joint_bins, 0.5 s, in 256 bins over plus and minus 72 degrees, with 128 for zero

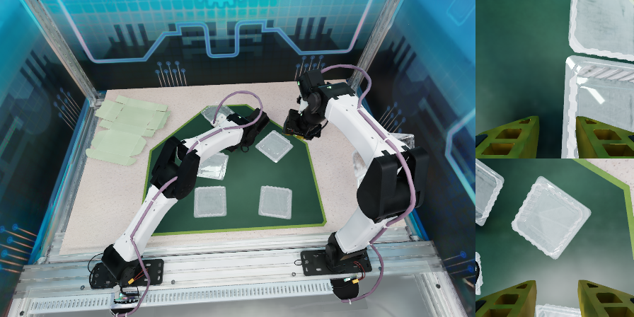R joints 11 95 85 -61 -6 26, 362 -212 166, 29 17 -94, -19 -95 -23, 29. L joints -45 147 126 -55 -40 -90, 459 0 34, 58 32 -74, 69 -68 24, 27. Camera -136 -6 824, 53 -3 -85, -6 -100 0

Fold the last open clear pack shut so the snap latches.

128 128 128 128 128 128 82 130 122 128 124 130 131 76
